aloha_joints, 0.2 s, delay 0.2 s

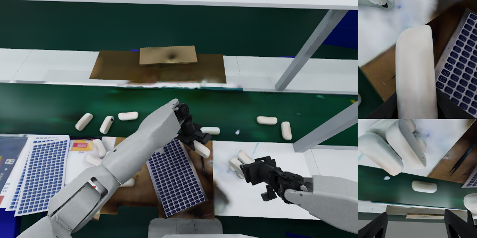R joints -22 -73 74 128 101 15 43, 358 -225 186, 54 16 -82, -29 96 -1, 65. L joints 26 21 -48 -82 -28 -1 88, 461 -23 127, -34 -37 -87, -76 64 3, 38. Torso joints -127. Base. Head 0 60. Camera 163 60 874, 50 -1 -86, 0 -100 1
[0.448, 0.359, -0.844, -1.430, -0.492, -0.023, 1.531, 0.42, -0.381, -1.279, 1.295, 2.231, 1.758, 0.269, 0.748, 0.72, -0.127, 0.000, 0.000, 0.000, 0.000, 1.054]

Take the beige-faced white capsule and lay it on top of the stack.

[0.560, 0.315, -1.008, -1.382, -0.425, -0.128, 1.567, 0.30, -0.385, -1.219, 1.305, 2.241, 1.812, 0.308, 0.748, 0.73, -0.127, 0.000, 0.000, 0.000, 0.000, 1.055]
